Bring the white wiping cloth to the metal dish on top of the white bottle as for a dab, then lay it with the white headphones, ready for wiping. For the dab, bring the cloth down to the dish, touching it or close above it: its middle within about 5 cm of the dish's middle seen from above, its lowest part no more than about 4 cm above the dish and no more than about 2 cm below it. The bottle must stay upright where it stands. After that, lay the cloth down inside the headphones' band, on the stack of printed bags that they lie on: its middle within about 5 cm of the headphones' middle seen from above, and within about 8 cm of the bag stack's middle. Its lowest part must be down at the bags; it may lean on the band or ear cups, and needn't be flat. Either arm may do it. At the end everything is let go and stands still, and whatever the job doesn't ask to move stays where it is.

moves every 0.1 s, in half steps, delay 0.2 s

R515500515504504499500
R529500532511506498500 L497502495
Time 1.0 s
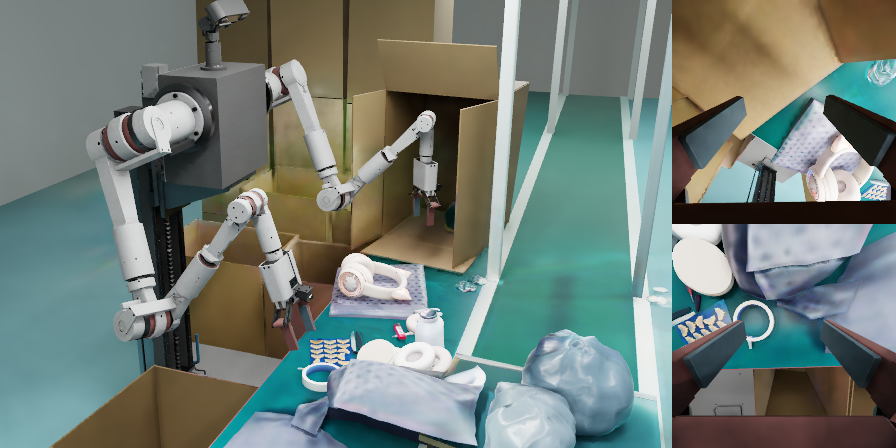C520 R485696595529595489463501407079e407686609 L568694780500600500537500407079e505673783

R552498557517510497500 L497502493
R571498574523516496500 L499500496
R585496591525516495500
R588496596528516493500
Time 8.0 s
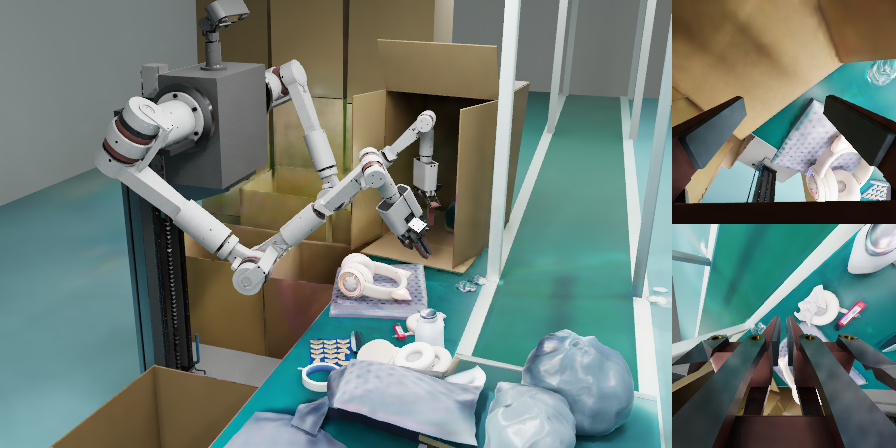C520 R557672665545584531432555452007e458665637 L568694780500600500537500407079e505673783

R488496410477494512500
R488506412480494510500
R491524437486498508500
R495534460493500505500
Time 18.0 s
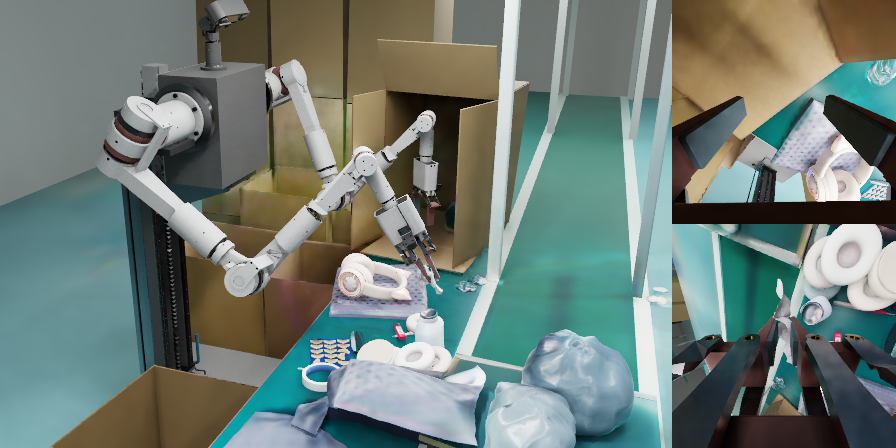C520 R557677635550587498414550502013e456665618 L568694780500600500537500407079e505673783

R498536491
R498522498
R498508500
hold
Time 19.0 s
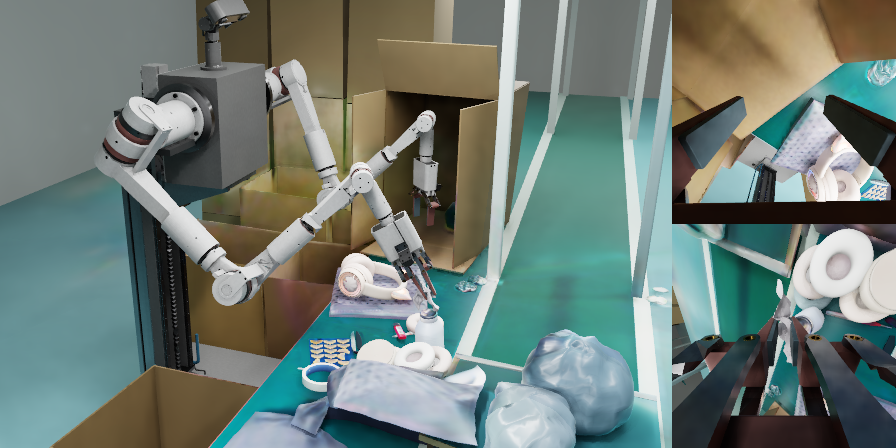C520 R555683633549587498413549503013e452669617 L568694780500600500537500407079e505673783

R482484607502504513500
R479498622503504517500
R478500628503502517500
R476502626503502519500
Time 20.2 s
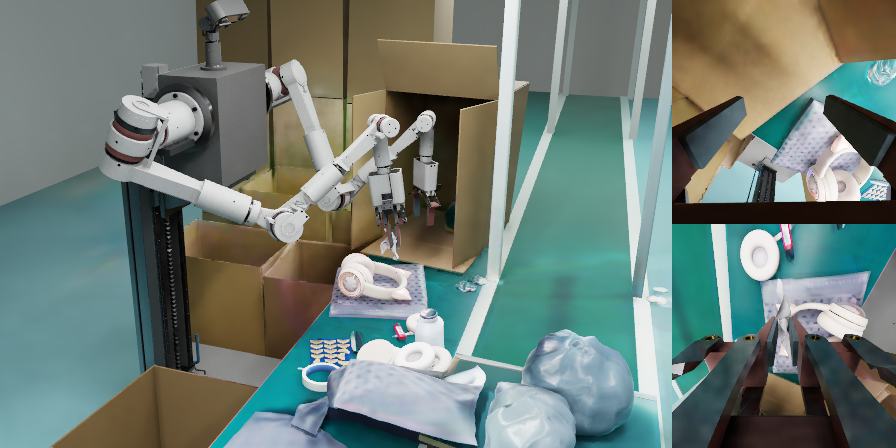C520 R539681705515599501402514514013e470648659 L568694780500600500537500407079e505673783

R492560541497502507500
R499570516
R499578506
R500580498
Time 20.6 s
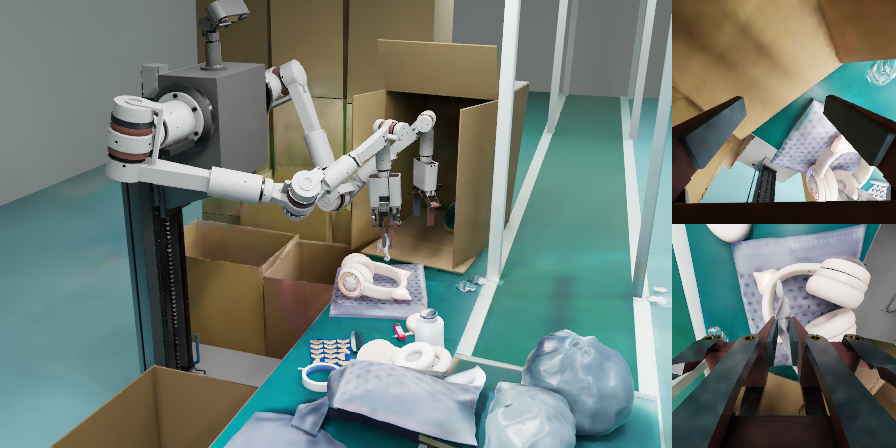C520 R536690719507600500401507516013e479637655 L568694780500600500537500407079e505673783

R496576499
R494570501e471544513
R492554500e470542517
R489540504
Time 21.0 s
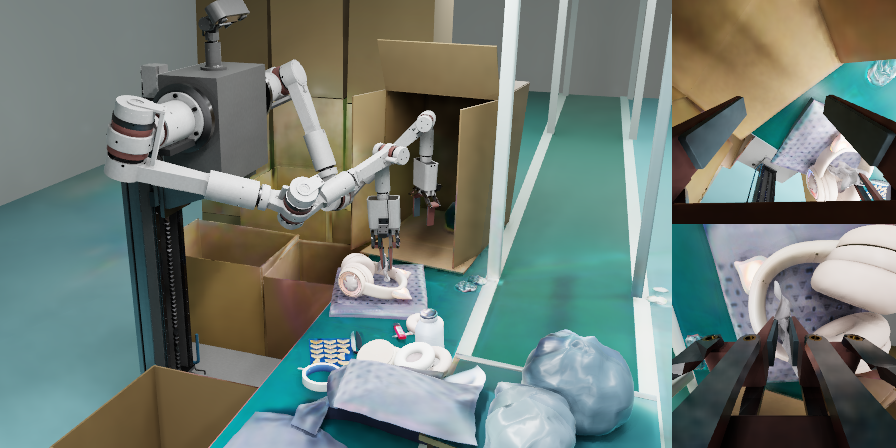C520 R537706720507600499402507516013e476642655 L568694780500600500537500407079e505673783

R489532504
R490530500
R494518501e484520509
R496506501e488514510
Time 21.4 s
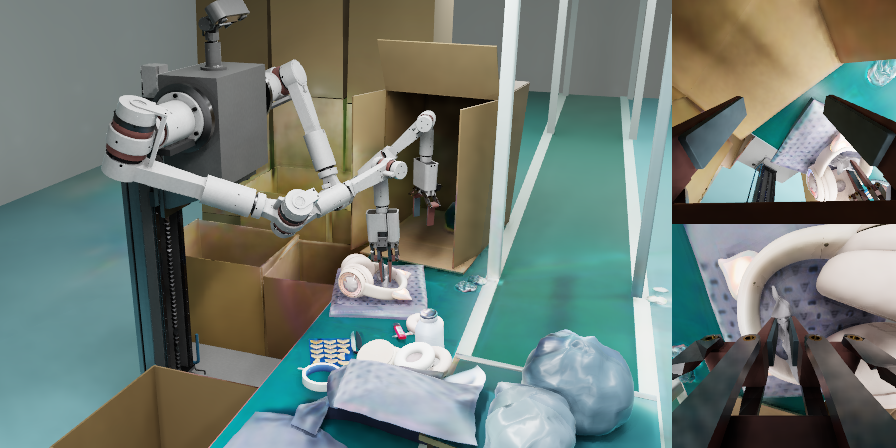C520 R536714719508600499402508517013e472648656 L568694780500600500537500407079e505673783

R496502501
R498502502
R498502502
R498504500
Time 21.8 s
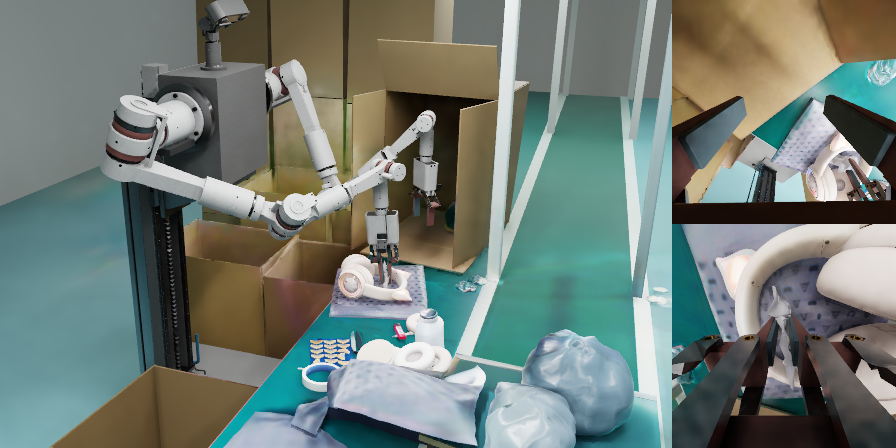C520 R536715719508600499402508517013e471649657 L568694780500600500537500407079e505673783

R496504499
R496502501
hold
hold
hold
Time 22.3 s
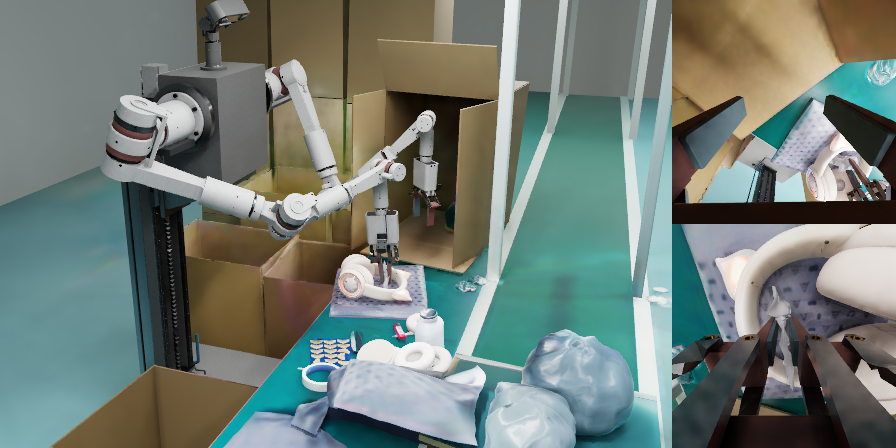C520 R536715719508600499402508517013e471649657 L568694780500600500537500407079e505673783

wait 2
R498502500500498500514
R498502500500498500512
R498504500500500500510
R498504502
hold
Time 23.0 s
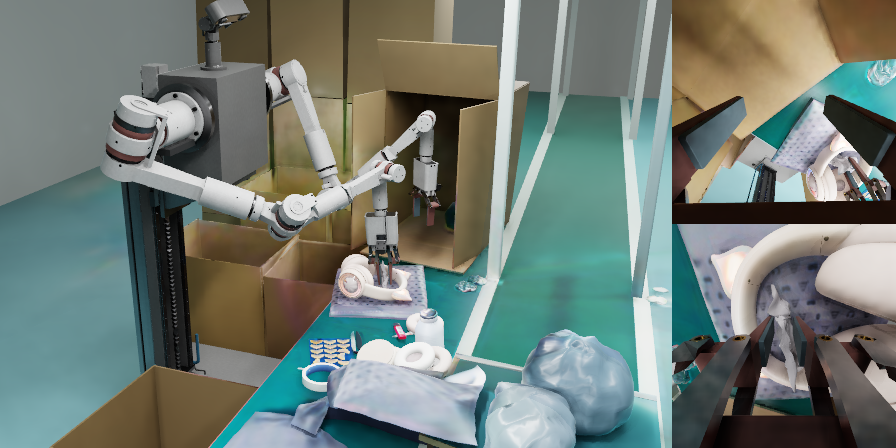C520 R535716719508600499402508516023e471650657 L568694780500600500537500407079e505673783

hold
hold
R492488500
R482476501
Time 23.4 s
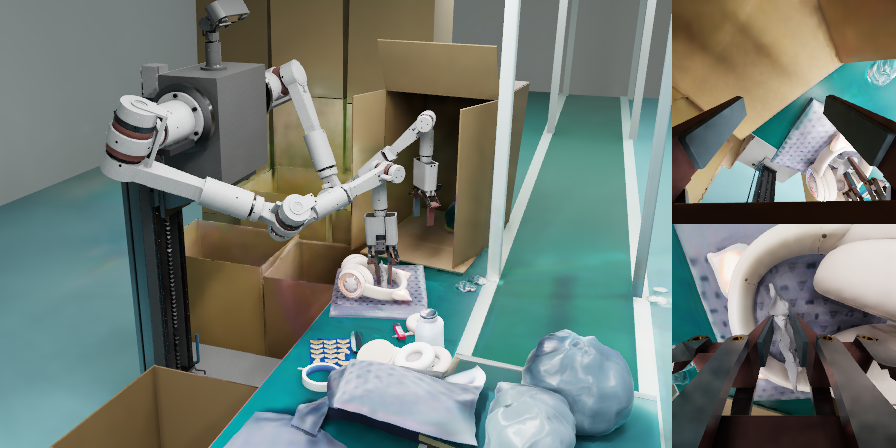C520 R535716719508600499402508516024e471650657 L568694780500600500537500407079e505673783

R479470502
R479470504
R483458503e494504509
R487448502e498498512
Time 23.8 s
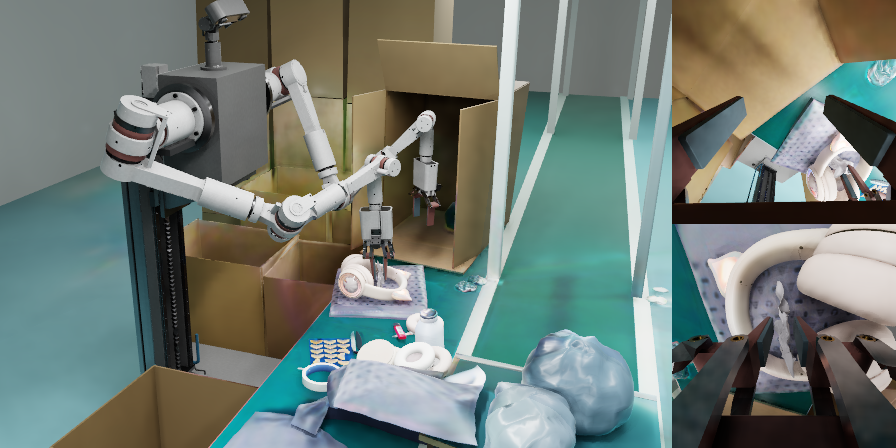C520 R531711720507600499402508516024e471650656 L568694780500600500537500407079e505673783

R491428506
R493412503
R497410504
R498418502
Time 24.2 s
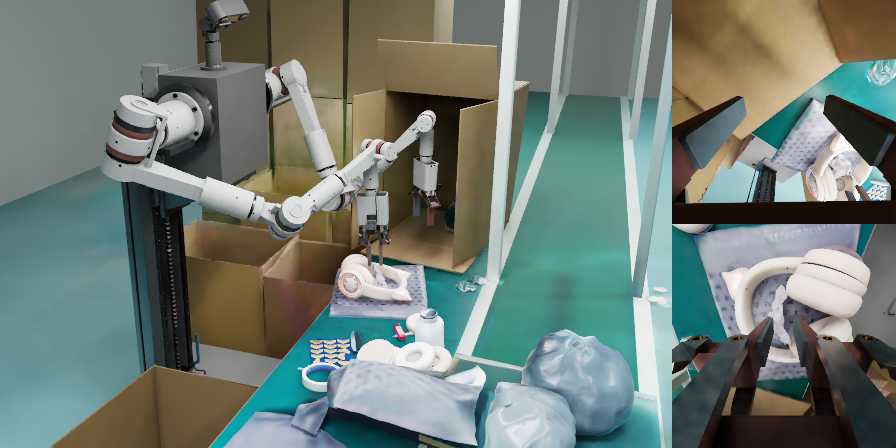C520 R528699719507600499402507516024e472648657 L568694780500600500537500407079e505673783

R500440498
R502460500
R500482500
R500496500
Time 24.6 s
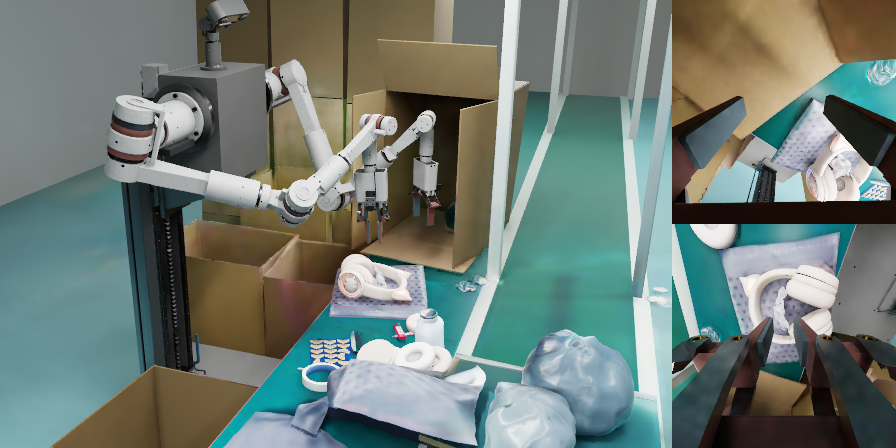C520 R527684720507600499402507516024e477640656 L568694780500600500537500407079e505673783

hold
hold
hold
hold
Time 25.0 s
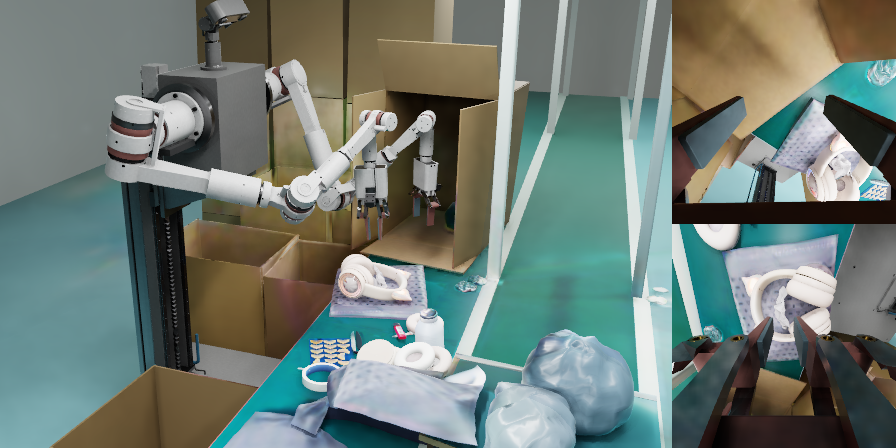C520 R527683720507600499402507516024e478638655 L568694780500600500537500407079e505673783

hold
hold
hold
hold
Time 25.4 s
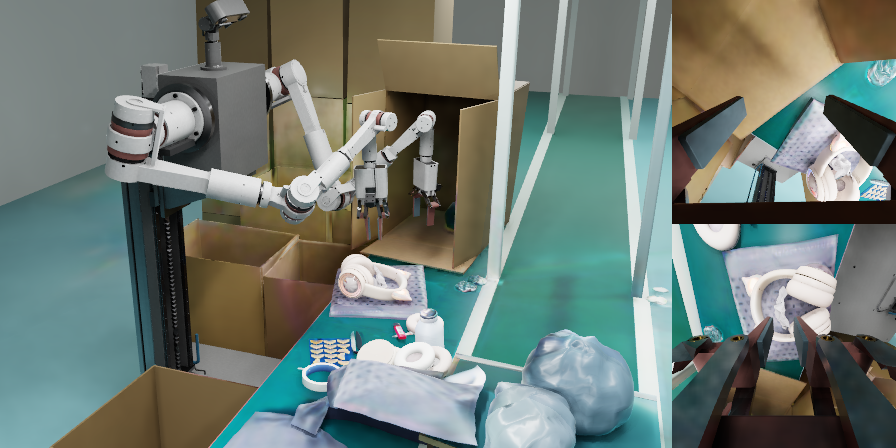C520 R527683720507600499402507516024e478638655 L568694780500600500537500407079e505673783

hold
hold
hold
hold
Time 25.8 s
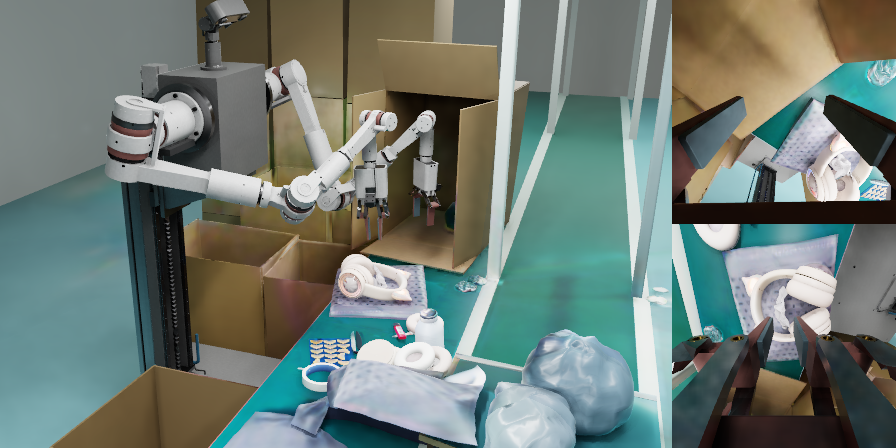C520 R527683720507600499402507516024e478638655 L568694780500600500537500407079e505673783

hold
hold
hold
hold
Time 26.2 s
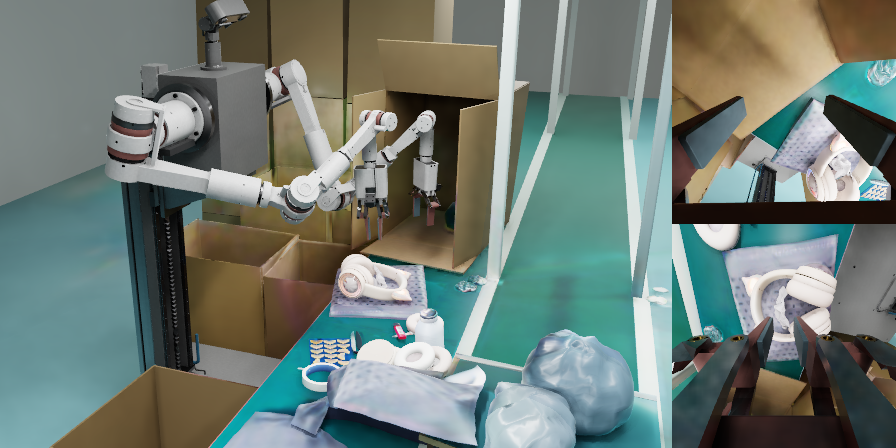C520 R527683720507600499402507516024e478638655 L568694780500600500537500407079e505673783

done
